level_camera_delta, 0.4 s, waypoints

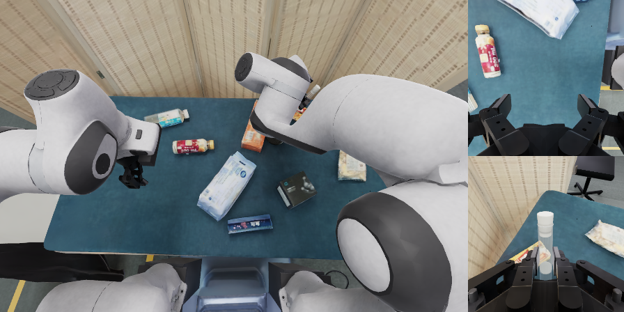R 235 624 484, 68 69 26, 36 0 -93, 18. L -249 555 205, 1 100 0, -5 0 -100, 85. Camera 865, -2 92 39, 100 2 0

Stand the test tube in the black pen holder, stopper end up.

R478576490500500500482
